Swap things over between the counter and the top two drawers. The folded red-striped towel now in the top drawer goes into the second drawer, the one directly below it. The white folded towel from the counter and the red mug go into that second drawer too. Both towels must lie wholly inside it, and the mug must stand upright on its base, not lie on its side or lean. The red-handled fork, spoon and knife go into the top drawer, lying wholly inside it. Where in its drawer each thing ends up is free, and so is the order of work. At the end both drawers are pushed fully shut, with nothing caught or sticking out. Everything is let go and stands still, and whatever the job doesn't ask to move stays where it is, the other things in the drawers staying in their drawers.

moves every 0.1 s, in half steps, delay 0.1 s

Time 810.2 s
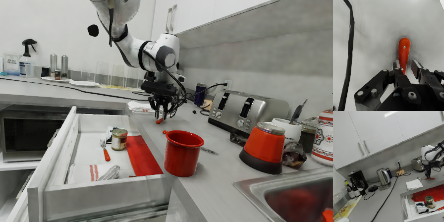C513 R499549434505598519406499533027e439459320

R514510515502498495491
R513504514502498495495
R512498510501498497489
R507500505501498497493
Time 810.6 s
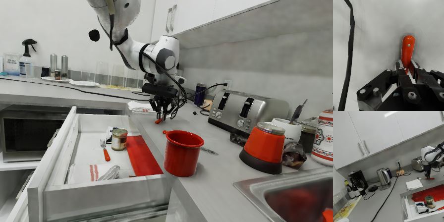C513 R500550436506598520405500532016e439462321

R500484496500500500492
R495468489500500500492
R486436480500500500486
R479406470498500501486
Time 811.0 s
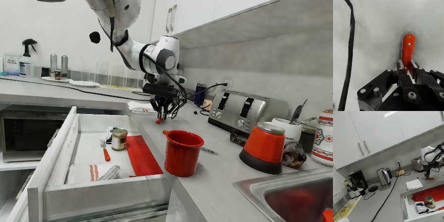C513 R501549437507598521405500531016e438461321

R474402464498500501484
R468414458
R469444455494502505490
R472470456493502508490
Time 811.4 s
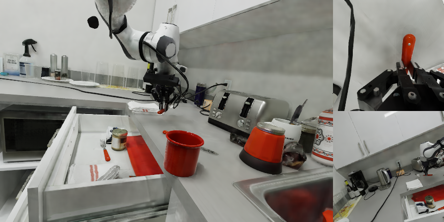C513 R500537437510597522405503530016e437455319

R474486461493504508490
R476492465495504507490
R477492467495504507490
R478488468496504506490
